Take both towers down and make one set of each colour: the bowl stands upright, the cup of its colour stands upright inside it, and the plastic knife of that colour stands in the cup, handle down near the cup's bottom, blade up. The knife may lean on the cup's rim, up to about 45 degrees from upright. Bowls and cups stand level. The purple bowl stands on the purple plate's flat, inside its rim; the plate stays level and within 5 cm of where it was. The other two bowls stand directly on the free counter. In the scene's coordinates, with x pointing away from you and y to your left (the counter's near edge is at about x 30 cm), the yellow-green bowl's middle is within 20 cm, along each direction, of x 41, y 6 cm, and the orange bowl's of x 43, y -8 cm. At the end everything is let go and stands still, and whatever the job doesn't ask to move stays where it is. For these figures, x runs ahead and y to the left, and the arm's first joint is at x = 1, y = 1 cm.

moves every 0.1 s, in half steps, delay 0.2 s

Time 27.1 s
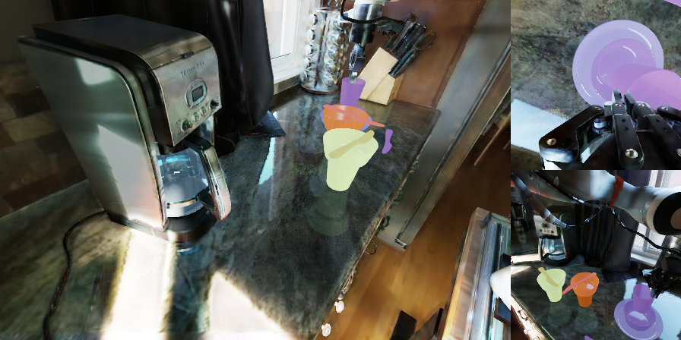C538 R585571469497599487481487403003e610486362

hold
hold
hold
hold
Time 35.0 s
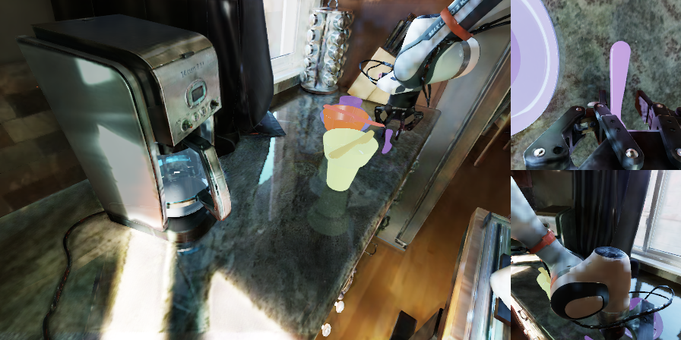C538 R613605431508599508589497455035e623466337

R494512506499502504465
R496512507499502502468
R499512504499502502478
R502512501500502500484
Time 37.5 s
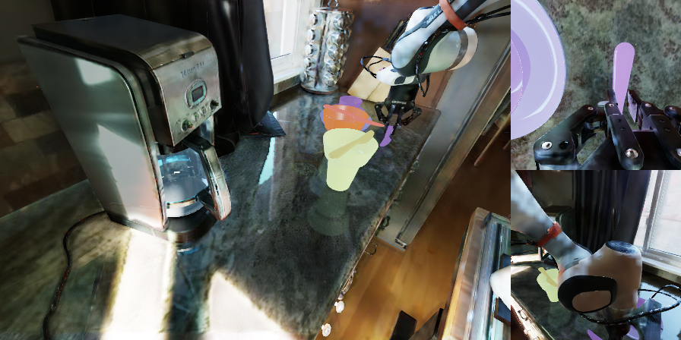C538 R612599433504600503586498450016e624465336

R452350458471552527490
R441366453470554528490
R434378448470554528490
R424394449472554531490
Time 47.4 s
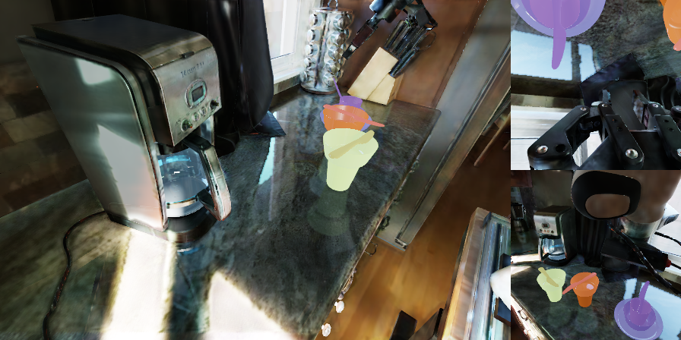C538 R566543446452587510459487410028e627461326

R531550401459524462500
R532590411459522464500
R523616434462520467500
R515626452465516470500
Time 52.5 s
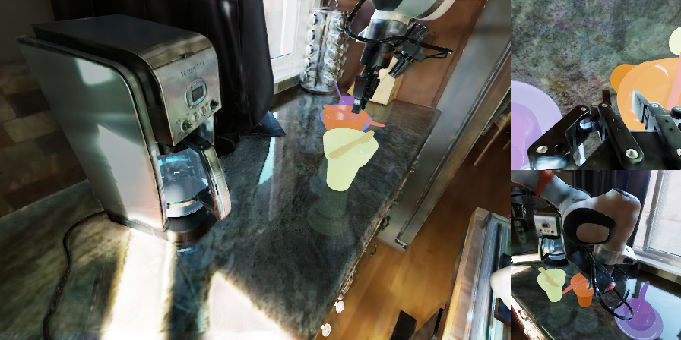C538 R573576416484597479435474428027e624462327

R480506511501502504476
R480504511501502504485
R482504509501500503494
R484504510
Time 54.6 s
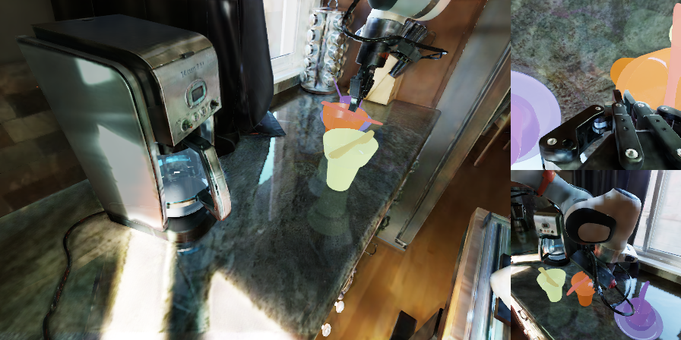C538 R570574418482596481437474427003e623462328

R656450530499468497497
R658488524497462497497
R649522519497460497497
R613568508495460494497
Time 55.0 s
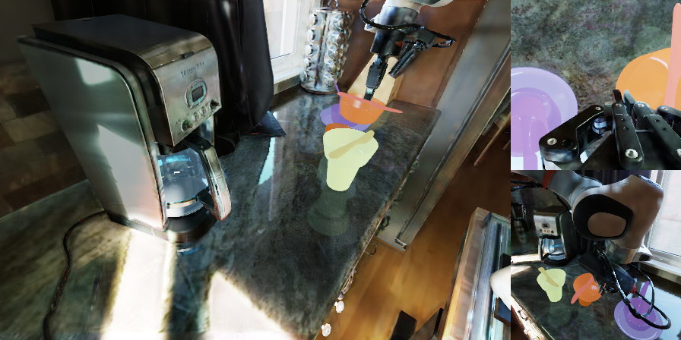C538 R584570424484596479447474420003e625463330

R581606502495460494497
R549616496496466492497
R531614495498472493497
R519588493499482496497
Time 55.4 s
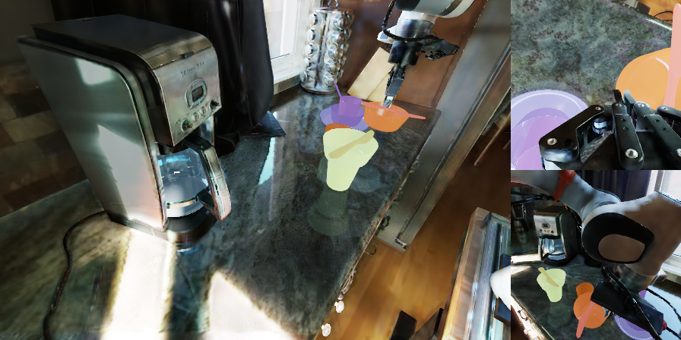C538 R599579427488596476463473411003e624465335

R513562493501490498497
R506534494
R504516493
R502502492
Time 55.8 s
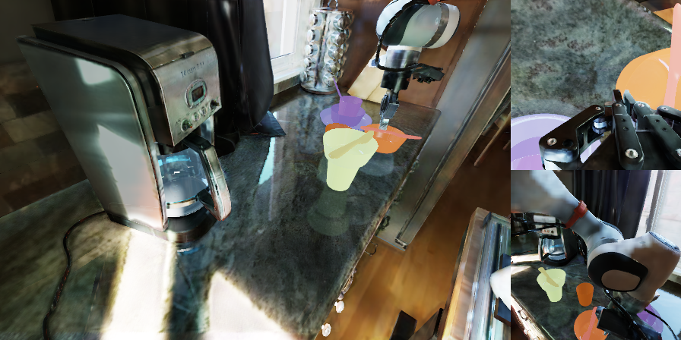C538 R602597427494596474471474408003e619469342

R503496490
R503496490501500504523
R503496490501500504523
R503496490501500504521
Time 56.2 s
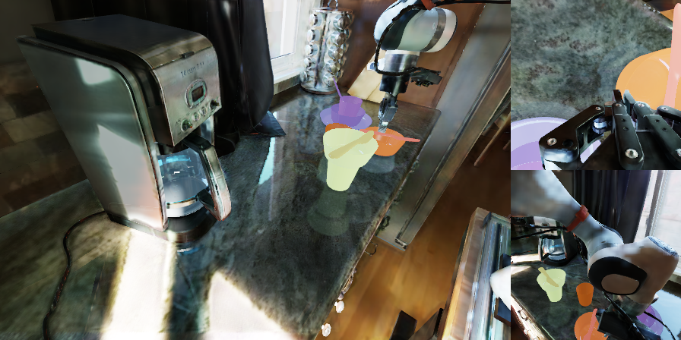C538 R602597427494596474472474408004e618469343

R505494489499500502512
R505492491
R504490493
R502488494
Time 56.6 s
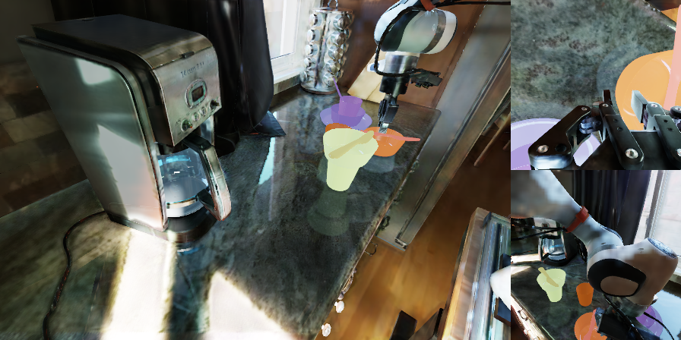C538 R602598427493596474472473408026e618469343

R500488494
R500490494
R500494494
R501496496
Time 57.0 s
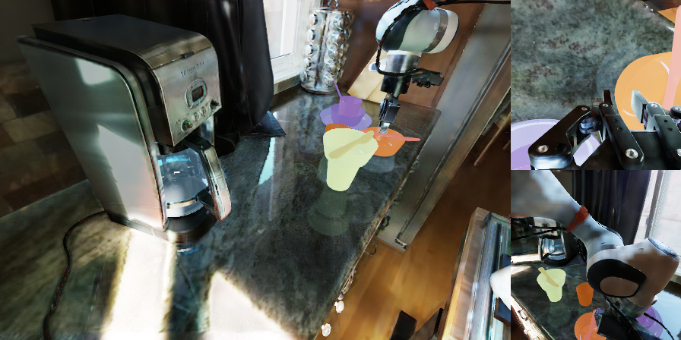C538 R602597427493596475472474408026e619469343

hold
hold
hold
hold
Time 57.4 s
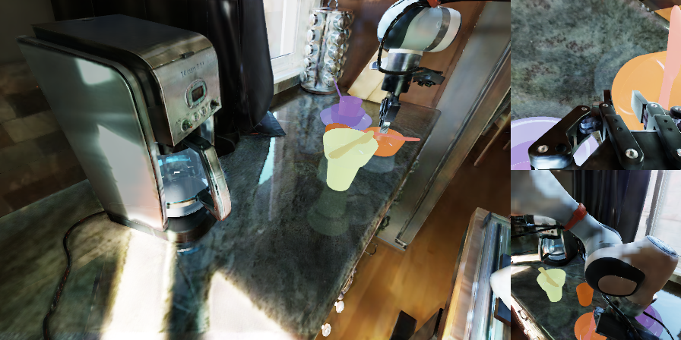C538 R602597426492596475472473408026e619469342

hold
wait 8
R502484507
R503468511
R498438512505504506521
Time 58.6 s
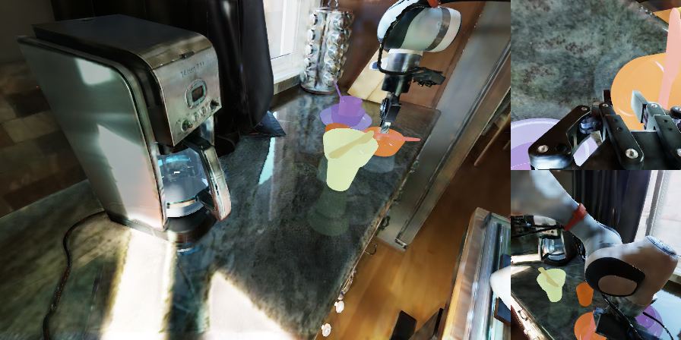C538 R603597426493596474473473408026e620468342

R492414512510506514521
R471404491520510525518
R453402469525514535509
R437422439531516543500
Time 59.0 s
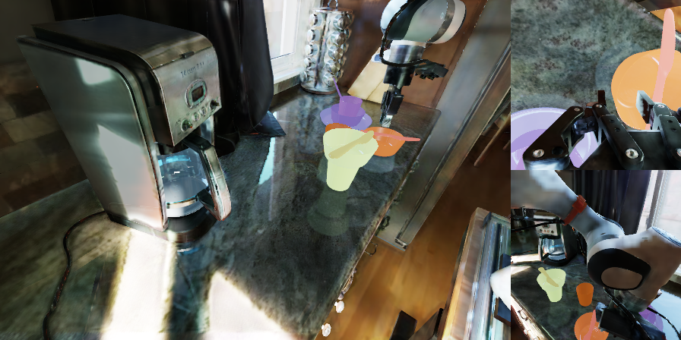C538 R602588429490597478473476407046e623466337

R433444420535516549500
R451474401539516550500
R475494390541514550500
R517512398542514548500
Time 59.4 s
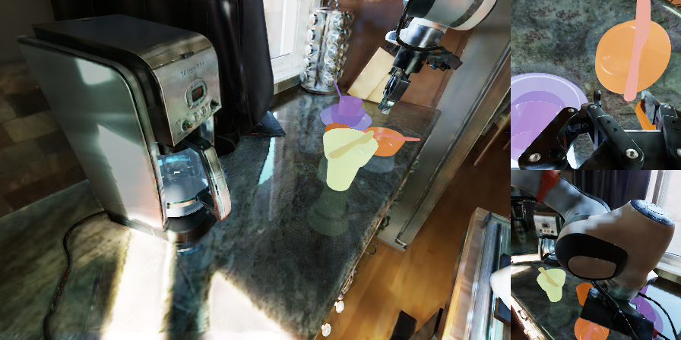C538 R594578423469595493470483406047e632461323

R551520409540516548500
R573520433536514545500
R580518451534514540500
R564510470528510532500
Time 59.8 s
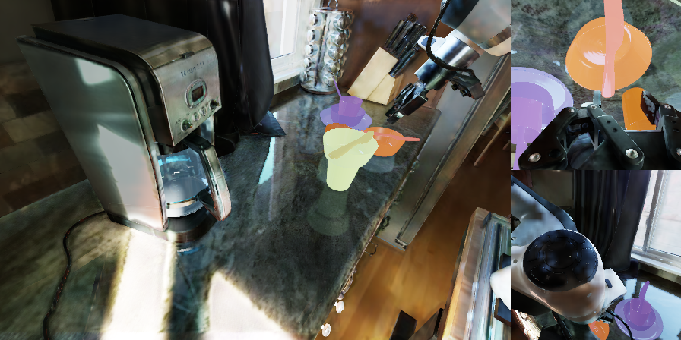C538 R599581411449585512467493406047e643459308

R546506481522508524500
R520502489515506513500
R503500497510504507500
R494500498507504504500
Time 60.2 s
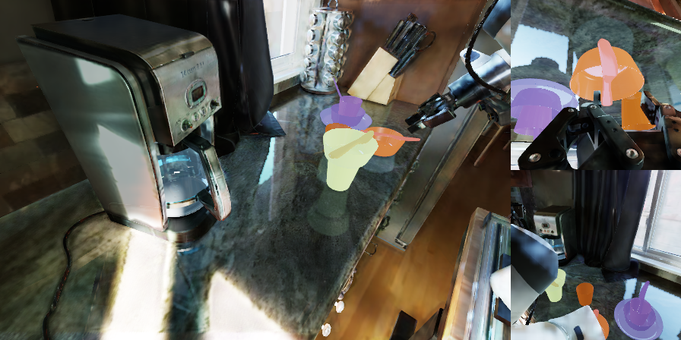C538 R609583407439576522464498407047e651460302

R494502500506504502500
R497504501506504502500
R500504500506504502500
hold
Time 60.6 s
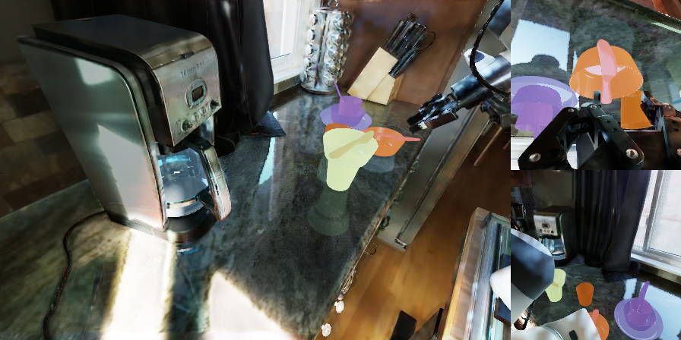C538 R609582408439576523464499407047e653460301

hold
hold
hold
hold
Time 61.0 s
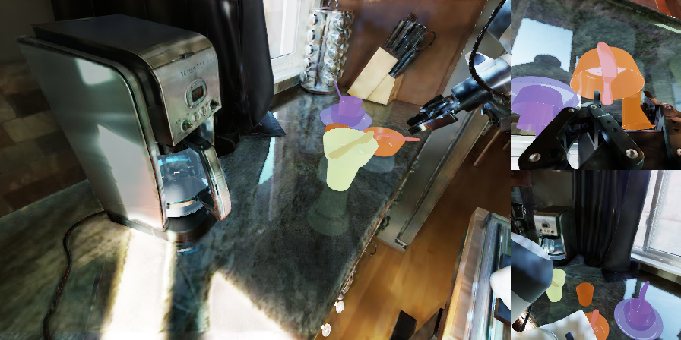C538 R609583407438575525463500407047e654461301

hold
hold
hold
hold
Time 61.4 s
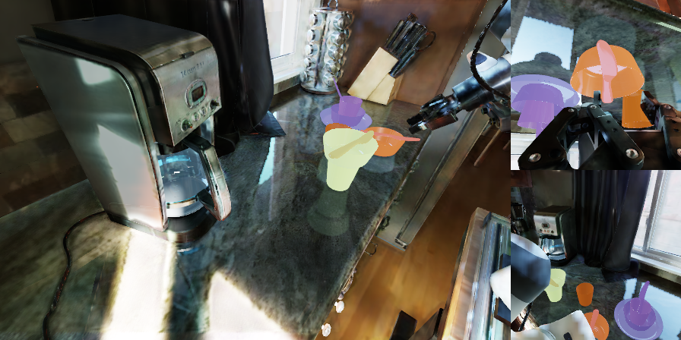C538 R609583407438574526462501407047e655461300

R489504507
R479504512
R468510522
R463516526
R465528531
R471540533497498497500
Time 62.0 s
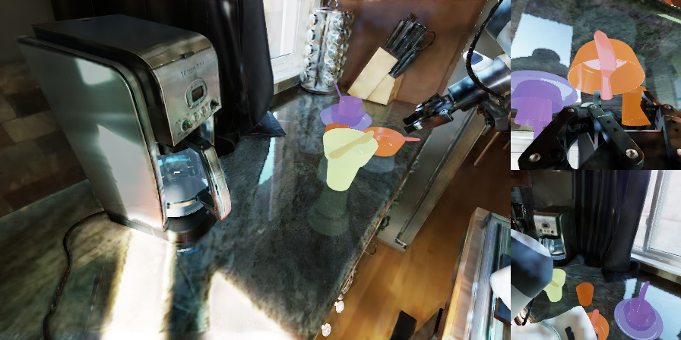C538 R604582408437573526462501407047e654461303

R482550530497498495500
R490554526497498495500
R495550524497498495500
R496542520
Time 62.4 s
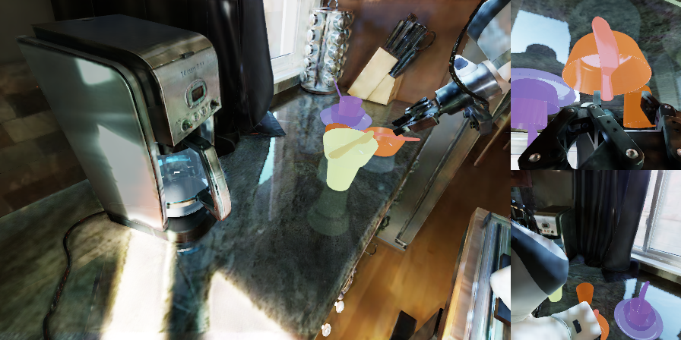C538 R599587410437573526462500407047e650460310

R496534520
R495526517
R495518515
R495512515
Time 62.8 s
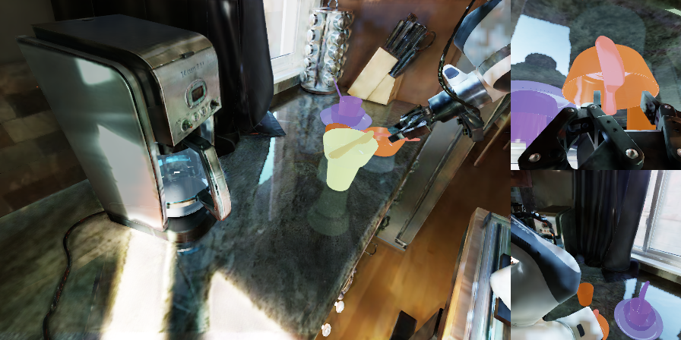C538 R599592411438574526462501407047e645460315

R496506513497498501460
R496502513497498501460
R496498511499498502460
R496496511499498502466
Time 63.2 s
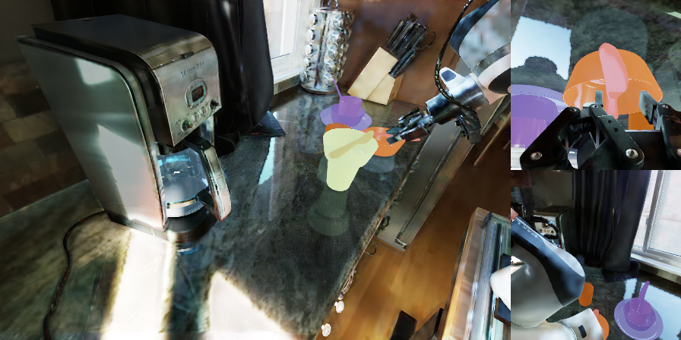C538 R599594411439575526462501407039e643460317

R497498510497498501475
R498500506497498501482
R498500506497498501482
R499502504498498499482
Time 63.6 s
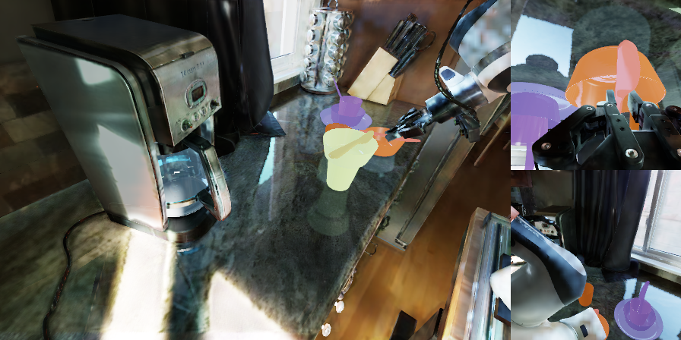C538 R599593412438574526462501407018e642460318

R499502504
hold
hold
hold
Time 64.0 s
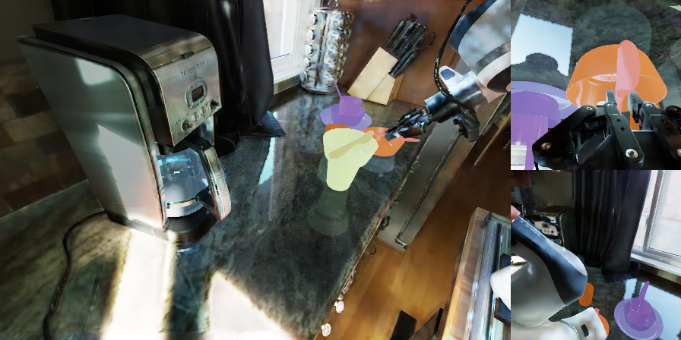C538 R598593413438574525463501407018e642460318

hold
hold
hold
hold
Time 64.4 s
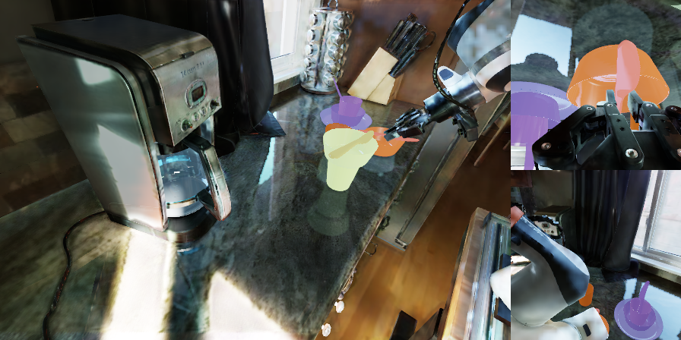C538 R598593413438574525463501407018e641460319

hold
R501486498498502499490
R501472498497502497490
R501444498494502486490
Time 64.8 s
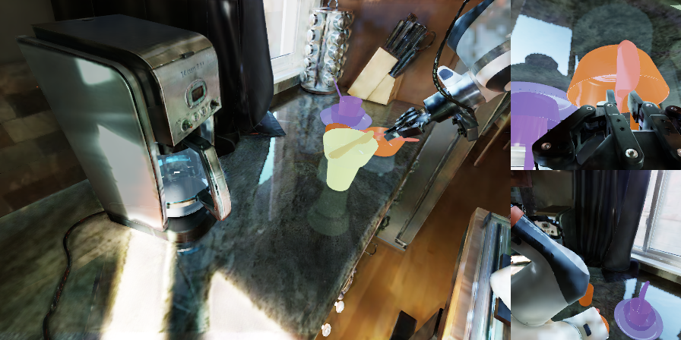C538 R598593413438575524464500407018e642460318

R498418499491504474490
R490394499490506464490
R482380497490508459490
R475380494489510453490
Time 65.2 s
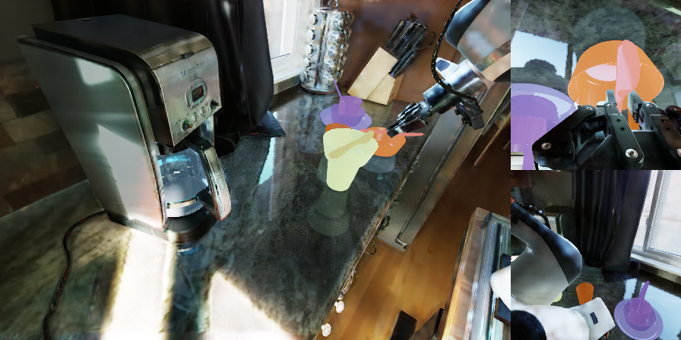C538 R599589413446582517465497406018e643459314

R469386491486510452490
R457400489484510449490
R450414491481508448490
R438430491479508447490
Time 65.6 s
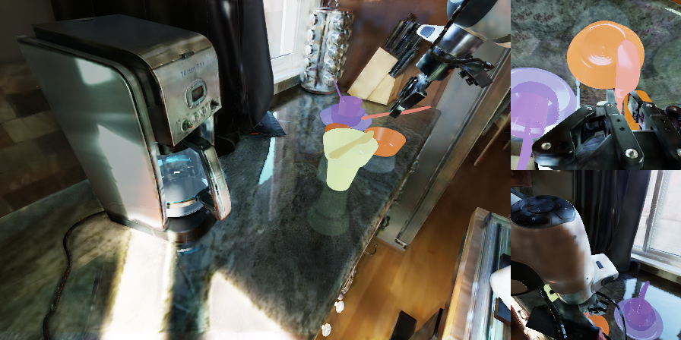C538 R596573411469594511462499407017e643459302

R426440494477508447490
R415454497477506447490
R406466500475506446490
R395474501474504448490
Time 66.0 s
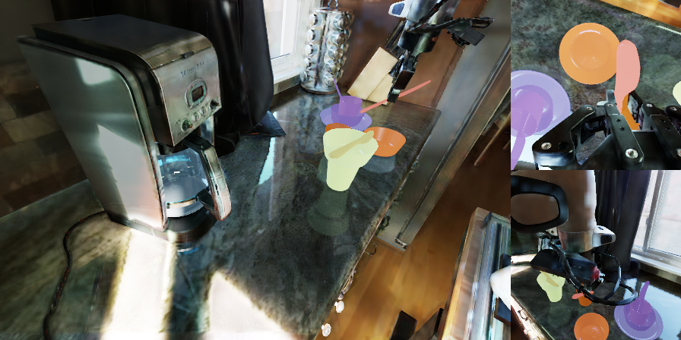C538 R588561407497600502458500409017e637459302

R385480500474504450490
R380492501474504456490
R379502500476502461490
R403518503482502471490
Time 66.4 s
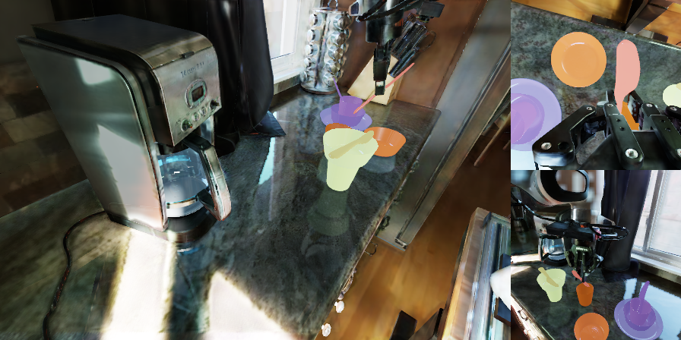C538 R577557405524596489455501410017e626460316

R427528505486500479490
R451522504489500488490
R466510500493498496490
R472498496
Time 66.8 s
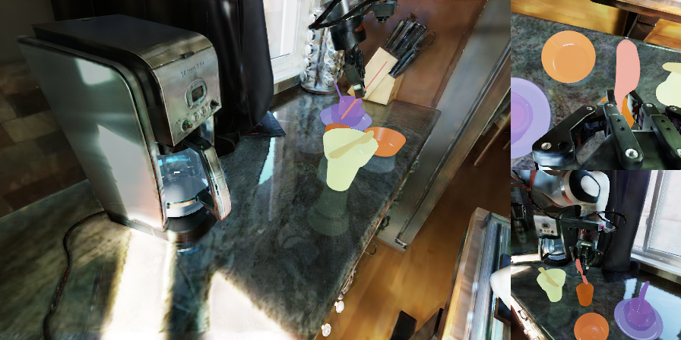C538 R567560405540589480454501411017e615465330

R473490492
R474490490
R474492488
R476496488
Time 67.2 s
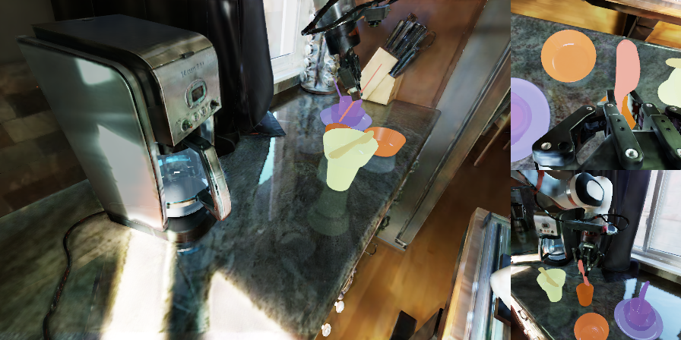C538 R566560406541589479453501412017e613466333

R482500490
R490502493
R495502496
R499502497
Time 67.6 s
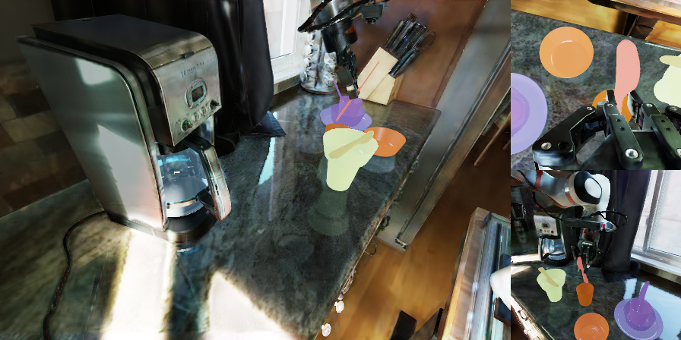C538 R563559405541589480455501411017e612466333

hold
hold
hold
hold
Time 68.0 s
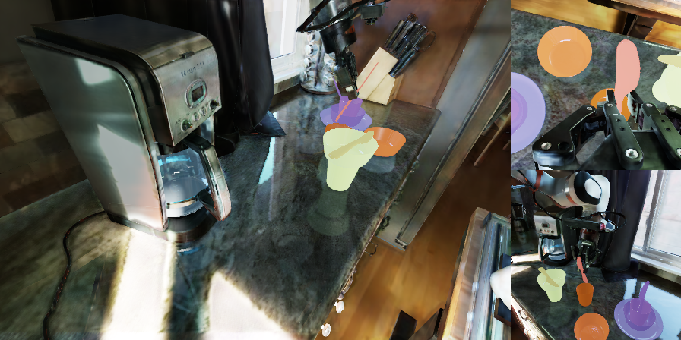C538 R563560405541589480455500411017e612466333

hold
hold
hold
hold
hold
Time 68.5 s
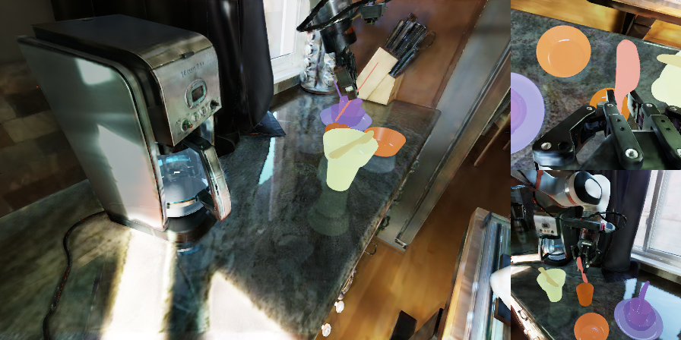C538 R563560405541589479454500411017e612467333

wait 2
R499516502
R497530503
R497550503
R497564503
R497574503
R499578502
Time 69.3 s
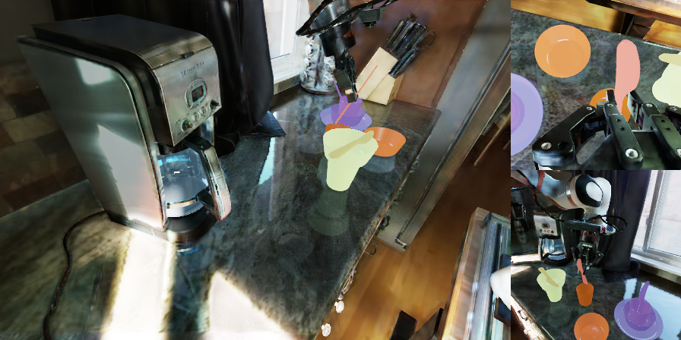C538 R563563405541588478454499411017e611467335

R499576502
R500572500
R500562500
R500554500506502500490
